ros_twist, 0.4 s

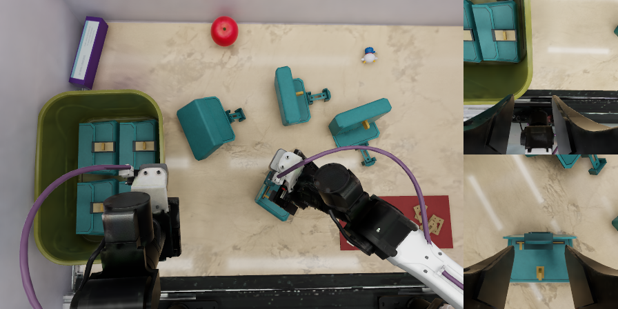R 332 64 153, 36 64 -68, 87 -50 -1, 63. L 239 313 257, 35 1 -94, 3 -100 0, 41. Camera 307 199 870, 12 -4 -99, -1 -100 4

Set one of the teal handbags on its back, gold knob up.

right_twist: {linear: {x: 0.006, y: 0.011, z: -0.026}, angular: {x: 0.01, y: -0.01, z: 0.00}}
right_gripper: {position: 0.062}
left_twist: {linear: {x: 0.000, y: 0.000, z: 0.000}, angular: {x: 0.00, y: 0.00, z: 0.00}}
left_gripper: {position: 0.040}
